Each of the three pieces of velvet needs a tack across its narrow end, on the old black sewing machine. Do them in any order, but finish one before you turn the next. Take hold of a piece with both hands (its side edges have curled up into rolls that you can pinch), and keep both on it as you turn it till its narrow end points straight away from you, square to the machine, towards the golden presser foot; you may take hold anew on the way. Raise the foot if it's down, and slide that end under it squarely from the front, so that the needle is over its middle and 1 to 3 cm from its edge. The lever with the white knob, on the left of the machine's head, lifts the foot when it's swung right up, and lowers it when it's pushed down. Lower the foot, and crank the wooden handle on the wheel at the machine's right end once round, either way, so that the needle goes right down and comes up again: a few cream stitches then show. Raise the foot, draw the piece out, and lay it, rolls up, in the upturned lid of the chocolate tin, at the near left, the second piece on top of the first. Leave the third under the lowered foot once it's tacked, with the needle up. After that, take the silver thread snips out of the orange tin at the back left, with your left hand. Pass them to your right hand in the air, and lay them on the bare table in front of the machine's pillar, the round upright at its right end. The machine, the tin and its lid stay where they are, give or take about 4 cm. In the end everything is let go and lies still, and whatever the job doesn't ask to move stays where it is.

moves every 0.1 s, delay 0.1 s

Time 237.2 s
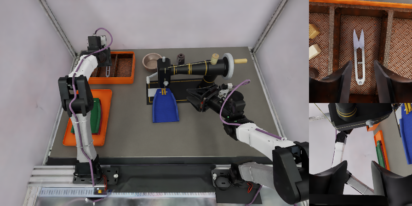C560 R534665356434518573504598479044 L426697433499574568600496506039

R490490491509494505500 L495493509503501502500
R496484494508496504500 L495485508504501502500
R497484495507496503500 L495483508504501502500
R497488494505496502500 L495483507504501502500
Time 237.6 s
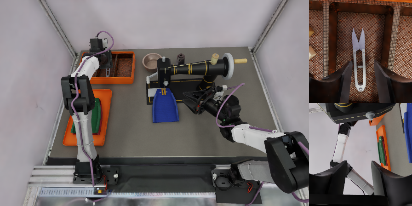C560 R531666354431513571502599484044 L426701433499575566600497506039

R497490494505496502500 L495483507504501502500
R498492495504497502500 L495485506503500502500
R499494496503498501500 L496489504
R500497497 L498494501
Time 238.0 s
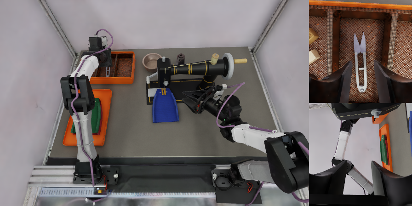C560 R530664354429509570500599488044 L426698435498573568600498505039

L499500498
L500503496
R500503500 L500503496
R500503501 L501503496
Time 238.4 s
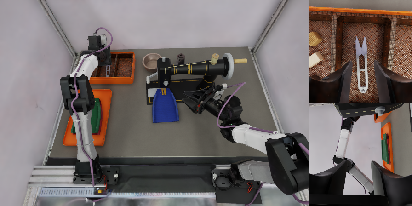C560 R530663353428507569500599489044 L425696436498572570600498505039

R500503501 L501502497
R500503501 L501503497
R500503501 L501502497
R500502501 L501502498
R500502500 L501501498
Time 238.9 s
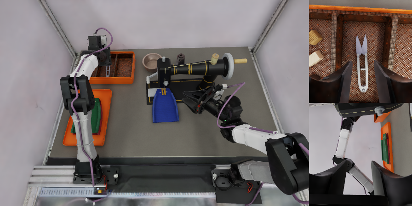C560 R530663353428508569500599489044 L425697435497573569600499505039

R500502500
R500502500
R500502500
R500502500
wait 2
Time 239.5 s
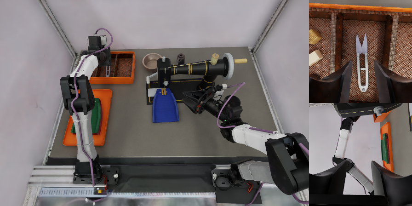C560 R530663353428508569500599488044 L425697435497573568600499505039

L501498501
L500497501
L501497501
L498503501501502500500
L497508502501504500500
L497508502501504500500
L495508504502505500500
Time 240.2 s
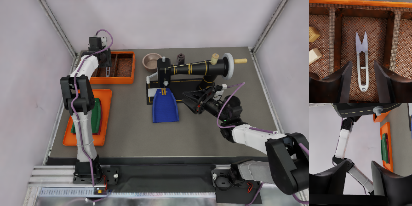C560 R530663353428508569500599488044 L425699434497574567600499505039

L496508507503505499500
L497509506503505499500
L499511506503505499500
L501513506502504499500
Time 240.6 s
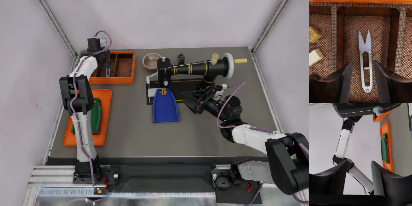C560 R530663353428508569500599488044 L423701434498574567600500503039

L501512506502504499500
L501511507502503499500
L501513506502503499500
L501514505501503499500
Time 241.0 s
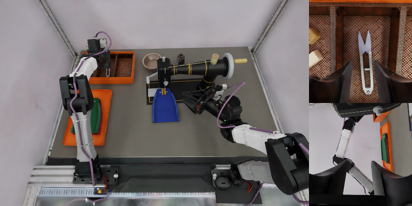C560 R530663353428508569500599488044 L423701434499573568600500502039

L501515504
L501513505
L501513505
L501513505
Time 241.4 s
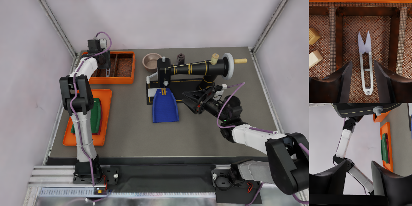C560 R530663353428508569500599488044 L423702434499573568600500501039

L500512504501502499495
L500511502500501499495
L499506501500500500495
hold
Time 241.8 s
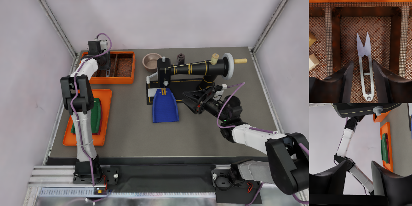C560 R530663353428508569500599488044 L424705435501573569600499500034

hold
hold
L501501499500500500473
L501501499499500500473
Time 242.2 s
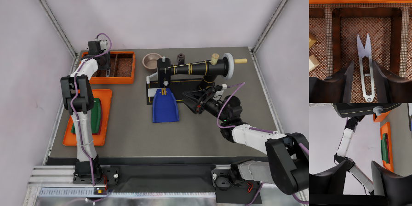C560 R530663353428508569500599488044 L423705436501572569600499500029

L501501499499500500481
L500501498499500500495
L500500498499500500495
L500501498499500500495
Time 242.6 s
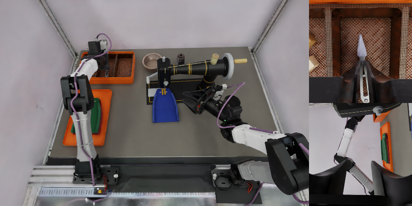C560 R530663353428508569500599488044 L424705436501572569600499500011

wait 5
R499500499 L501492495497500500490
R499500497 L501485492495500500490
R498500494 L501469490494500499490
R498499493499501500500 L501453490494500499490
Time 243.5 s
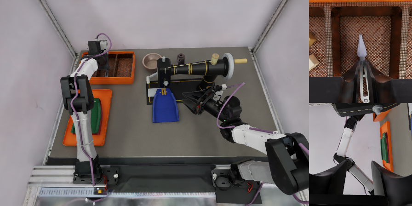C560 R530664352428509569500599487044 L424705434501574567600498500011

R497496491 L502435499499499499490
R497494491 L503424504504499499490
R498495491501502500505 L520430495507499489490
R498498492500502500505 L537442483508498479490
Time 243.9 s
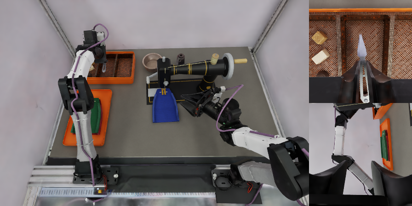C560 R528663349427509568501599488044 L424689435502575566600498500011

R498499492 L552456463506498471490
R498498492 L560450457508498467490
R498497491 L565442460512498466490
R499497491 L568440465514498466490
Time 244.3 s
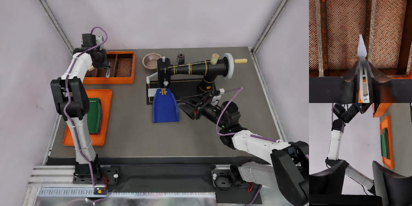C560 R526663346427509568501599488048 L433688419516578560597477505011

R499498491 L567445464512497465490
R499499492499503500500 L565451462510497465490
R498500492498503500500 L564454461509497465490
R498499492498503500500 L563454460510497464490
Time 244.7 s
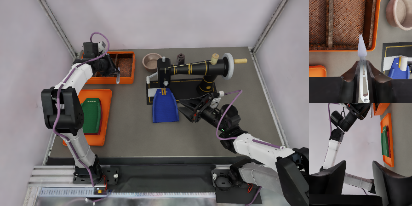C560 R525663342427508568501599489048 L450681403534570562586450508011

R499499493 L563452461510497464490
R499499493 L562450461510497464490
R499500493 L561449462510497464490
R499501493 L560449460510497463490
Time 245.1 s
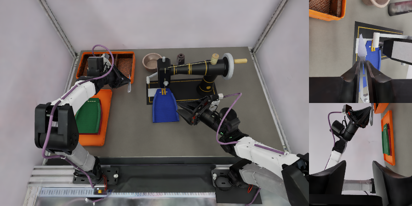C560 R523662339428508569500599488048 L466677386550559564568428513011

R499500493499502499505 L559450459510497463490
R499501493499502499505 L557450459510496462490
R499500492 L555448460510495462490
R499501492 L552447461510493461490
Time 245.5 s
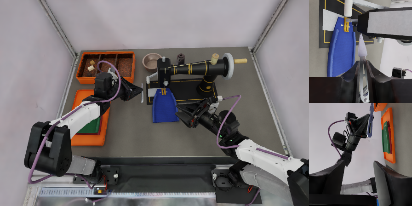C560 R522661336428508568500599488052 L483673369564542565544411514011

R499501492 L549447461509492461490
R498500493499503500500 L547447461509491460490
R498500493 L541459463507494468490
R498499494499501500500 L536469466505497475490
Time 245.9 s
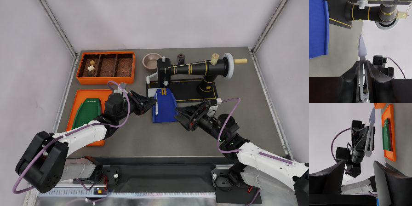C560 R520661332427508568500599489052 L500670351572524565519403516011

R501500498 L519471483505496481490
R502500501 L507472497505495486490
R502501501 L499475506505494489490
R502500501 L497479507504495492490
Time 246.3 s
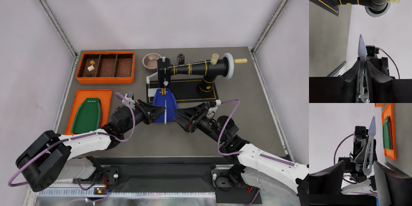C560 R519661331427508568500599488052 L508668342575515564507401515011

R502500501 L498481505504497493490
R502499501 L499483504504497494490
L499485503504498494490
L499488502503499496490
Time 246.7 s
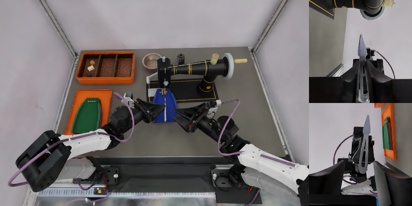C560 R520661331427509568500599488052 L507665344574511566503401514011

L499493501502499497490
L500498500
hold
hold
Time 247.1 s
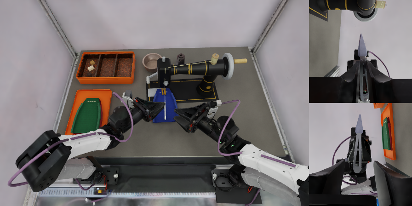C560 R520661331428509569501599487052 L507662344573506568498401511011

L501502499
L501503499
L500503499
L500503500
L500502500
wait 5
R493496502502502501500
R487494504502503502500
R479494503502502501500
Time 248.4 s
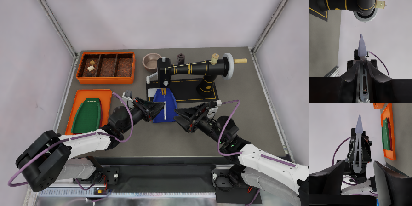C560 R519662331428510569501599487052 L507662344573507568498401511011

R475491504503502502500
R477485504504501503500
R480482504505501504500
R486483504504501504495
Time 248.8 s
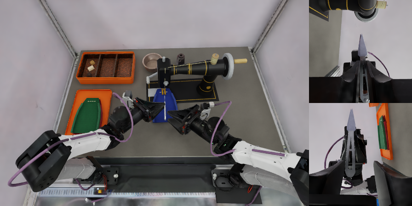C560 R513664331428513568504599485052 L507663344573507568499401512011

R488484503504500504495
R491486502503500503487
R493487502503500503490
R494487501503500503479
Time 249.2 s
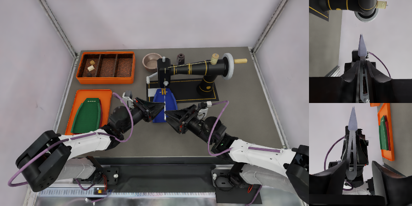C560 R511664331428512569503599486043 L507663344573508568499401512011

R495489501502500503485
R495490501502499502489 L500498500
R495494500 L500496500
R496494500 L500496500
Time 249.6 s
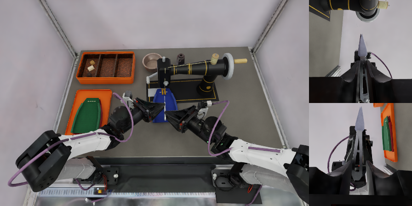C560 R510662331429510569501599488025 L507664344573509568500401513011

R496496499 L500496500
R498497499 L500496500
R499499499501499500484 L500496500
R500499500501500500484 L500497500
